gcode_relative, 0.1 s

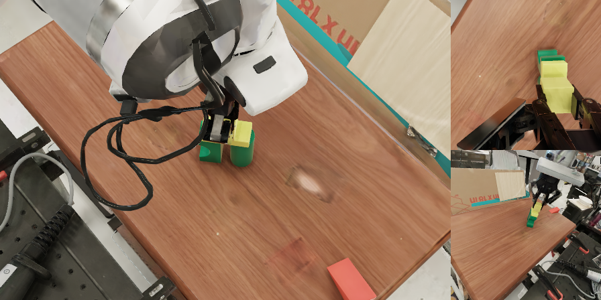R 529 -20 98, 0 1 -100, 75 66 1, 29. Camera 290 -321 812, 27 34 -90, 78 -62 0

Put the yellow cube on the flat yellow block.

G91 G1 X0.0 Y0.0 Z0.0 A0.0 B0.0 C0.0 S0.4
